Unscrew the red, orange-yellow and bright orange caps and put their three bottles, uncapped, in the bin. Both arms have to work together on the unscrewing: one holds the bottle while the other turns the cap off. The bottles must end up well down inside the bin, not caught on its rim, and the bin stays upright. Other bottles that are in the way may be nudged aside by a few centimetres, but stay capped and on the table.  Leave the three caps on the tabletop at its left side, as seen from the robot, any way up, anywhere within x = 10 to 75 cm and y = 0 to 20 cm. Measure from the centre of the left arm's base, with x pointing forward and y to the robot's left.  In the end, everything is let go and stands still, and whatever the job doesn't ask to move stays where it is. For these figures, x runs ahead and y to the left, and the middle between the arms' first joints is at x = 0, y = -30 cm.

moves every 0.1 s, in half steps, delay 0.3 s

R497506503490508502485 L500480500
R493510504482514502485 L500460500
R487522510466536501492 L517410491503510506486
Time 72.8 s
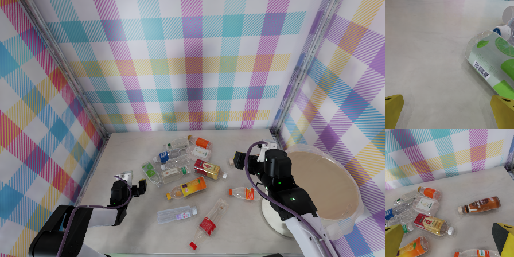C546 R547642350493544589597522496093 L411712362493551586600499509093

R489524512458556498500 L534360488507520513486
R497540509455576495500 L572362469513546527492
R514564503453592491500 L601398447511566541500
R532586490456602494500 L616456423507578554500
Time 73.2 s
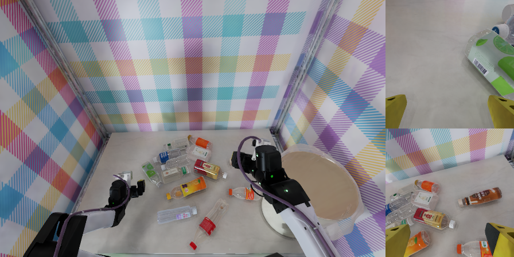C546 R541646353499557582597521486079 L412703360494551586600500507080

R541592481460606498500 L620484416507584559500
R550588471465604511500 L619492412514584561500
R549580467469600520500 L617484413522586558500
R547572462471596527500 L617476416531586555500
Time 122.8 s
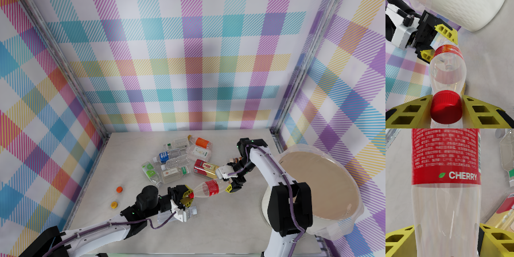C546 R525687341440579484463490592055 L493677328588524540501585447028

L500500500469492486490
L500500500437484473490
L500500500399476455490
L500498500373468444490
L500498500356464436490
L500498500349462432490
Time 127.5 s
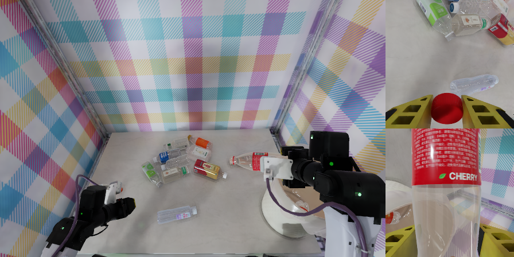C546 R571620325509569571501428570055 L422682320524581553594467507028

R671530476458548448490 L386588462436514532490
R663566493446550459490 L408602469442518522490
R632612516437542467490 L440614476456518514490
R611632529439534469490 L460630481465516508490
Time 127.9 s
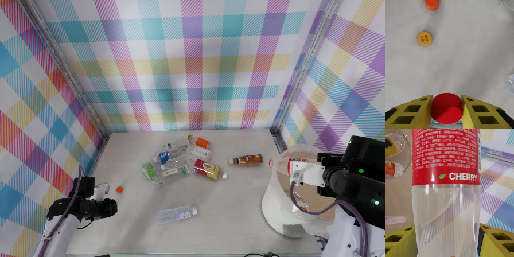C546 R596620315543570557505435576055 L400694317503597523598493519028

R587644539443518467490 L477616489476514505490
R566636541453508465490 L483598500486510503490
R552628544461498465490 L486566506493508504490
R543626547463492467490 L487546504494506506490
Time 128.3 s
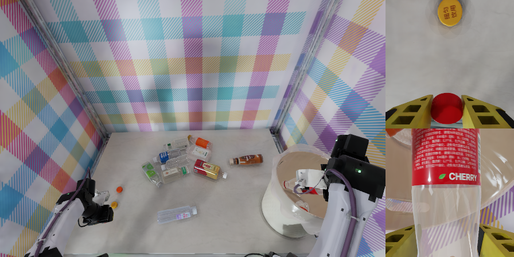C546 R608645315551584520512470594055 L394713312502600502599498515028

R538608547468488469490 L489528500494506506490
R536594546473486474490 L493518493493506504490
R535560539483490475490 L494514486490506504490
R532540531487492476490 L495512482487504502490
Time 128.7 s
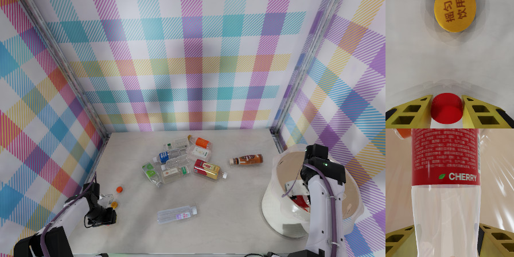C546 R609665317554584504508491599055 L393720315502600503599498514028

R529518525493494479490 L497512480486504503490
R527510518494496480490 L498512479486504503490
R527506515495498482523 L498510482489504503532
R526506514494498483523 L498506487493504502532
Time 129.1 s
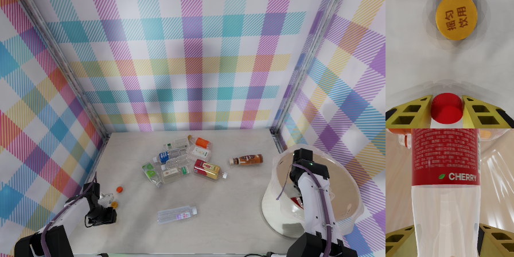C546 R610676321557582499502500600055 L392721316501600504599499513028

R524508512494498483520 L501504490494502500526
R523508511493498485500 L503502491
R520506508494498486500 L504500493
R516500507497498489500 L503500494
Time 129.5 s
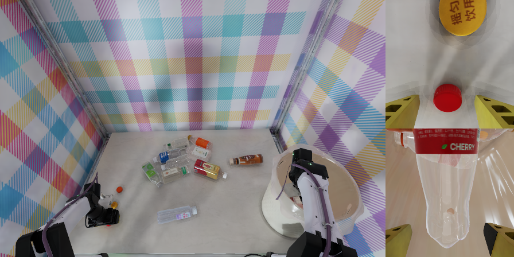C546 R611676322559581500502499600076 L391722314499600501599501512059

R510496504500500492500 L503500494
R504496501 L503500494
L503500497
hold
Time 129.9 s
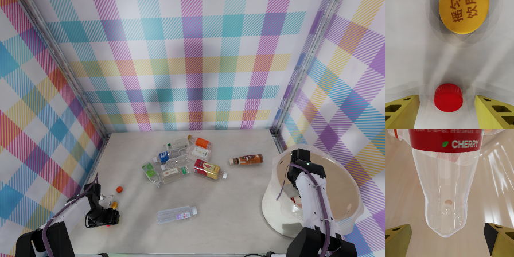C546 R613677323563578498500502600076 L391722314499600500599501512059

R499502499
R499504499
R499504499
hold
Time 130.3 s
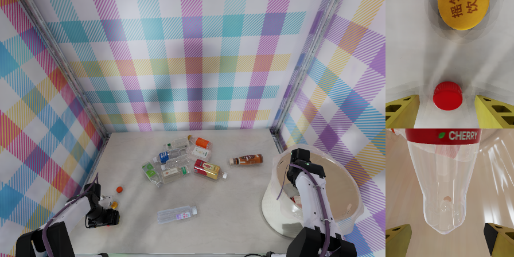C546 R613677323564577498501502600076 L392722313499600499599501512059

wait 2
R497482503509502511500 L500482500
R497464506517504519500 L500466500503500500500
R490414516540506536500 L500426503507500501500
R486372520559508551500 L497386514516500504500
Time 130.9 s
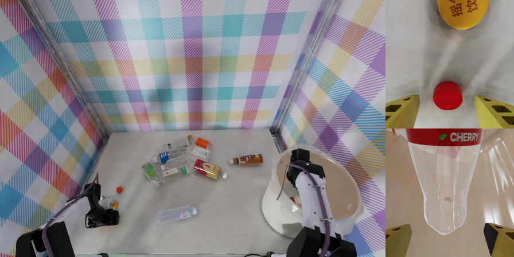C546 R613677323564577498500502600076 L392722313499600499599501512059

R457348525569504558500 L495360520521500507500
R423348528570496562500 L497360511517500505500
R376378530562492563500 L503384497509500503500
R352402532558494561500 L504404490504500501500
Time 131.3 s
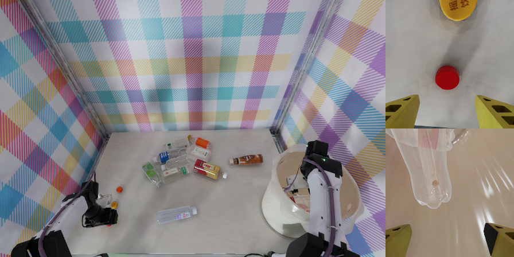C546 R616658327554583517507475596076 L391710314498600503599502512059

R355432527545498557500 L504430490
R365442522539500552500 L503444494507500501500
R403450509530504540500 L500460500507500501500
R428458503525506532500 L499468504509500503500
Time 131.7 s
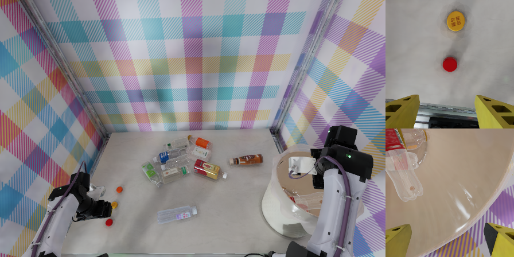C546 R600641333533583544512450586076 L391696314497600505599502512059

R453468497519504524500 L499472510510500504500
R467472494514502517500 L497474511511500503500
R474474492513502513500 L495474514513500504500
R477474492513500510500 L495474514513500504500
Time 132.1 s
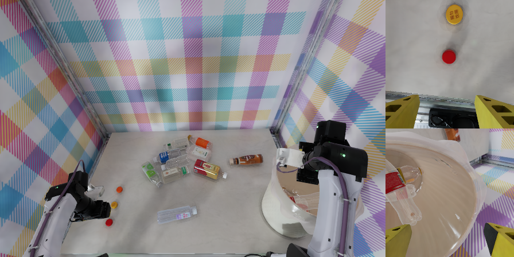C546 R589637336523583551520445581076 L392694312498600503599502512059

R479472493513498510500 L497476514511500503500
R479472493511498508500 L499486510507500501500
R481474493511498505500 L499496504
R487482493507500504500
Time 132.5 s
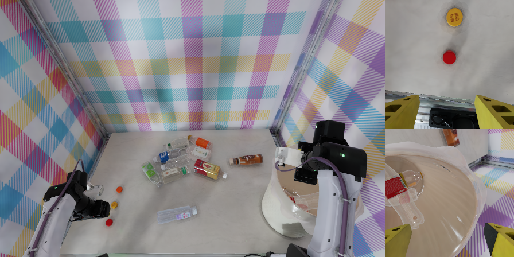C546 R589638336522583551523445580076 L392692313497600506599502512059

R490492493
R496496496
hold
hold
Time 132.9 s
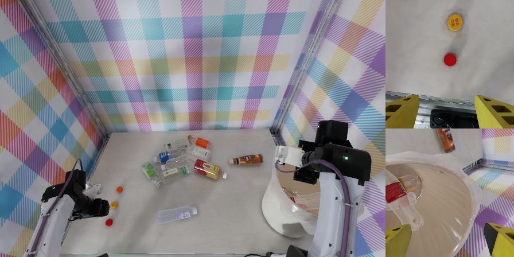C546 R587635335520581555524442578076 L391691314496600508599503512059

hold
hold
hold
hold
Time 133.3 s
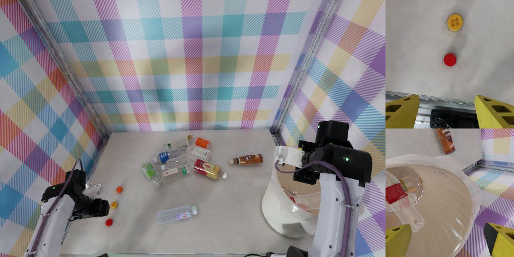C546 R586634335519581555524442578076 L391691314496600508599503512059

hold
hold
hold
hold
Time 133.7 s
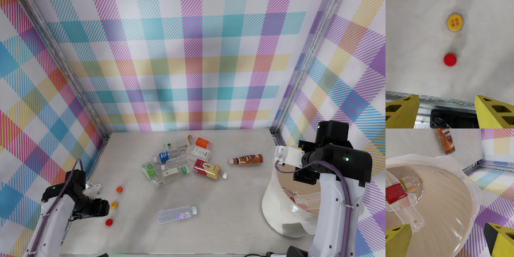C546 R586634335519581555524442578076 L391691314496600508599503512059

hold
hold
hold
hold
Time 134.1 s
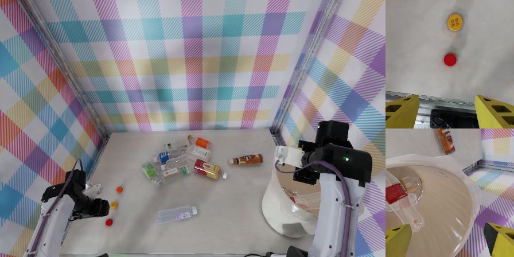C546 R586634335519581555524442578076 L391691314496600508599503512059

done
